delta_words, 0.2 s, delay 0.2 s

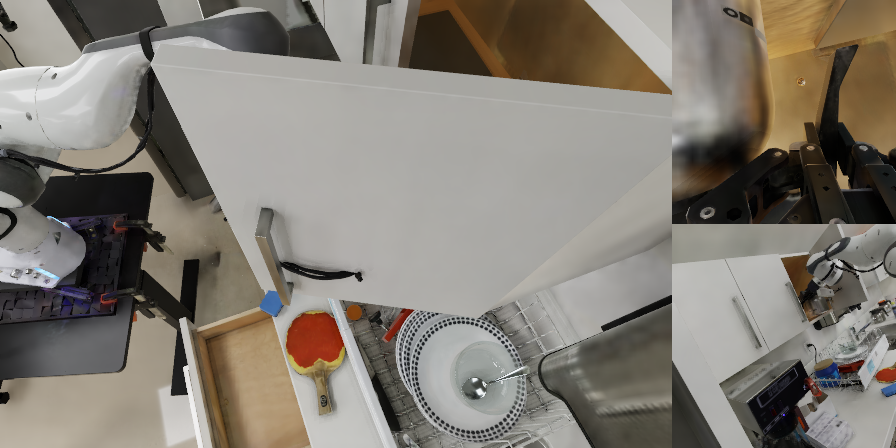R 161 497 446, 83 36 42, -35 -25 90, 17. Camera 1120, 0 89 46, 100 0 0

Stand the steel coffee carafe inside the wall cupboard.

R right 22 down 11 away 4 tipnear 1 cw 1 close 17
